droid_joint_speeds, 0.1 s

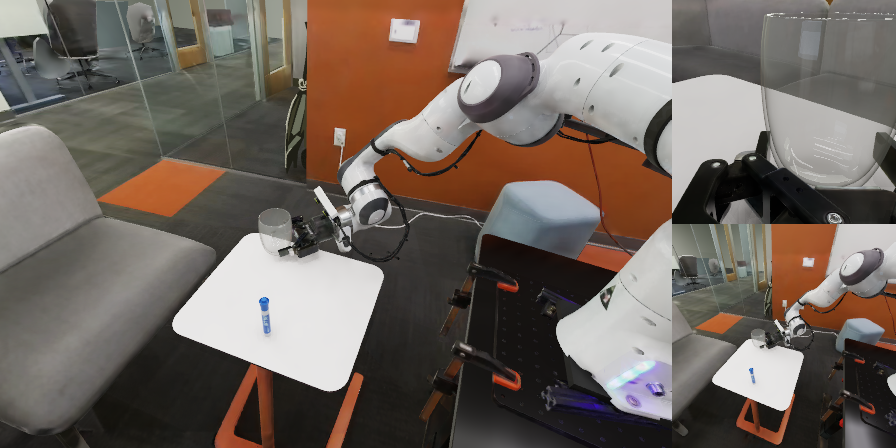R joints -46 84 24 -76 77 120 23, 693 -97 28, 67 73 -14, 73 -68 -1, 82. Camera 309 429 593, 29 -74 -61, -91 -41 6

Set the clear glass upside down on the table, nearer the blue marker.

[0.03, -0.01, -0.04, 0.01, 0.04, -0.03, 0.00, 0.53]
